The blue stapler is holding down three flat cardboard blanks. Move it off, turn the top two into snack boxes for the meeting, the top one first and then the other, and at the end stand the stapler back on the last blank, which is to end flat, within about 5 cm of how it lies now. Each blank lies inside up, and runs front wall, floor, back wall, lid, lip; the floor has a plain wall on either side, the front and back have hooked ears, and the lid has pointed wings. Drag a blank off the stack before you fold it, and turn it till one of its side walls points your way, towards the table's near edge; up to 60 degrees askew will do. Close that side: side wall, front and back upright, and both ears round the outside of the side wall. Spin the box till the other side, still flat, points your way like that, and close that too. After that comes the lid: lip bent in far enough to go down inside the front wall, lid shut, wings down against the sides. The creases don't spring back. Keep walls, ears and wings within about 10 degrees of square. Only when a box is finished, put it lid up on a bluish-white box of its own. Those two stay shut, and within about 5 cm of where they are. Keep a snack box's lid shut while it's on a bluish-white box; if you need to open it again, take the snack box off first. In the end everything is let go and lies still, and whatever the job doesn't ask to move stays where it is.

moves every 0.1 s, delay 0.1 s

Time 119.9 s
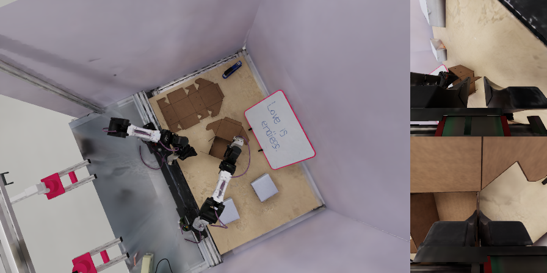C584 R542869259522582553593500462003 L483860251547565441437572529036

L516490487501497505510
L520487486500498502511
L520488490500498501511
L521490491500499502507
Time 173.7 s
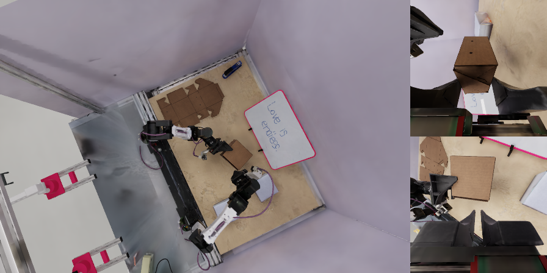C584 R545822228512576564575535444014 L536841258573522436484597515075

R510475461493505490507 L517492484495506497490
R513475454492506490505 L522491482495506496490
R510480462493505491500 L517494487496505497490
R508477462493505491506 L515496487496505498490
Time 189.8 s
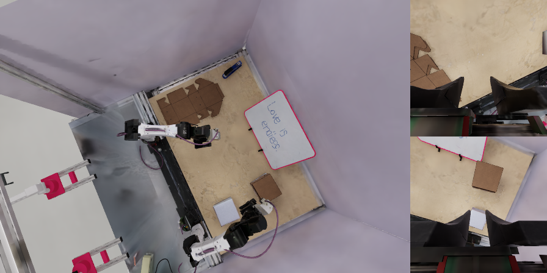C584 R560796189547576545570498429039 L498841273550586487506482402070

hold
hold
hold
R496505507499496499500 L495504503497493503500
R491508513498490496500 L491506507494486505500
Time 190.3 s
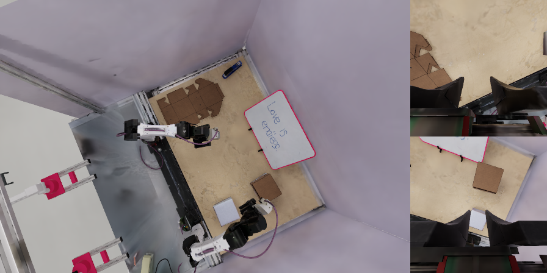C584 R560795190547575546571498430039 L497841273550586488508482402070

R485512521498484494500 L486509511492479508500
R482510525498481490500 L483509512491476509500
R482508528500479488500 L483507510491475509500
R482508531500477486500 L483507509492475509500
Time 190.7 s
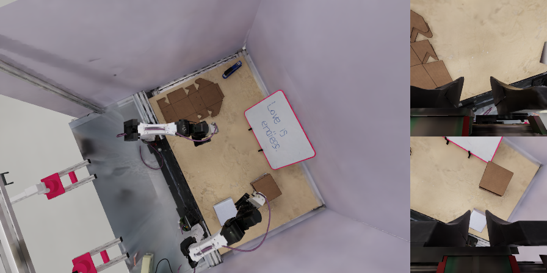C584 R554801196542575550581494442039 L494844277545589491527477407070

R484509532500476486500 L483507508492476508500
R485509533500476485500 L483508508492477508500
R485510534500476485500 L483508508493478508500
R484510534500476485500 L484507507493478508500
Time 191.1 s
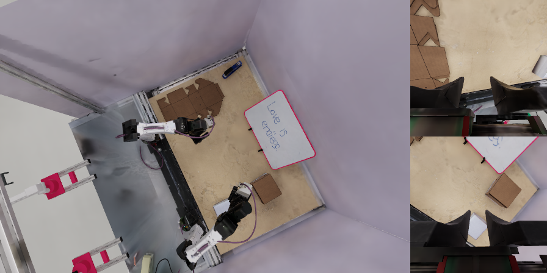C584 R546805206536572560592484464039 L489846280540591495550473418070

R484509534501475485496 L485507507493479508500
R484509534501475485500 L484508507494479508500
R483510535502475485500 L483508507494480507500
R481511536502475485500 L482508506494480507500
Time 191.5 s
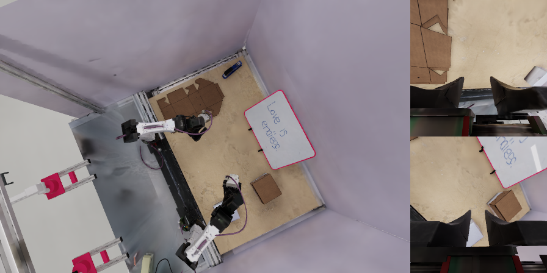C584 R540811215527569567595472490036 L485848282534594497568473432070

R480511537502475485500 L482507506494480507500
R480511538502476485500 L482507506494480507500
R481512539503476485500 L481508506495479508500
R481515540503476485500 L479509506495479508500
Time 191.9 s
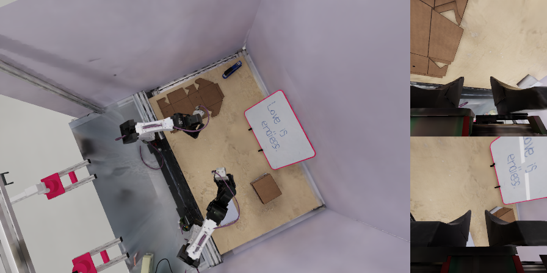C584 R533815224519566572592462511036 L481850284530595498580473446070

R489514530502483489500 L484506504496484507500
R489515531502484490500 L482506504496482507500
R487515532502483489500 L479506505496480507500
R483518536503481489500 L474508506495476509500
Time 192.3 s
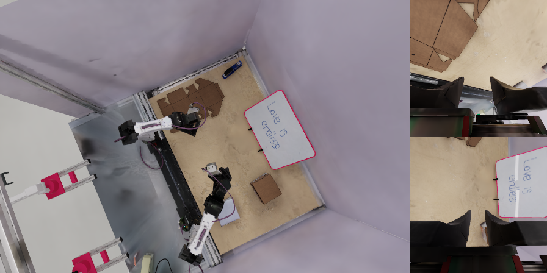C584 R526820235510563577581450530036 L476852286525597499591476465070

R481521536502481489500 L471508506495474510500
R482521536504481489500 L472507505496473510500
R482519536505481488500 L471508504496473511500
R480520538507479487500 L470508503496472511500
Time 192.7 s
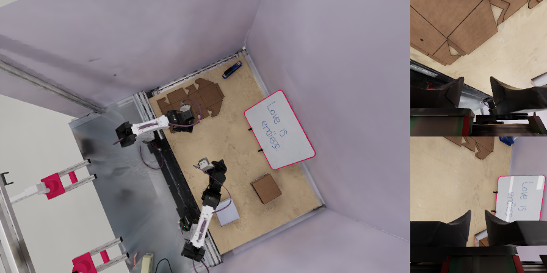C584 R520825243502562579570443543036 L470854288519598500597481486070

R479521540507478487500 L470508504496472511500
R486514530506484490500 L477507501497480509500
R486513530507483490500 L478507501497482509500
R485514531508482489500 L479507500497482508500
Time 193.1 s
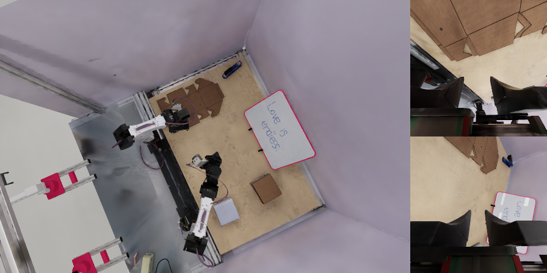C584 R514832253492559581553434553036 L463855290512599501598488513070

R487512526507485491500 L481507500497485508500
R483519528506483491500 L481507500497485508500
R482520530506482490500 L481507500498486508500
R486514526506485491500 L483507499498488507500
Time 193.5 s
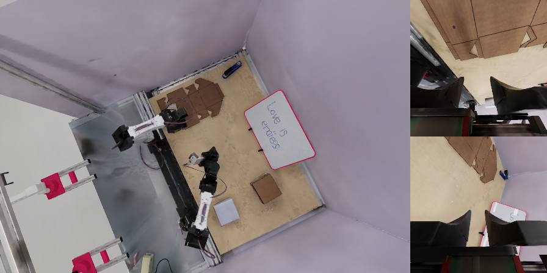C584 R509836262483554582537426556036 L459857291508600501595492530070

R483518529506484491500 L484508499498489507500
R482515532508482490500 L485508499498490506500
R485510529508485492500 L487508499498492506500
R483513533508484491500 L488511499498495505500
